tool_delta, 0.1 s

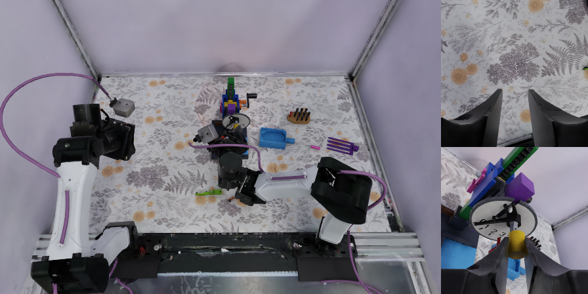R 43 733 499, 0 -3 100, 72 -70 -1, 18. L -275 722 430, 22 74 63, 95 0 -32, 30. Camera 958, 0 86 51, 100 0 0

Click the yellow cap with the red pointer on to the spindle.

R498497500501500497487 L500500500500500500499
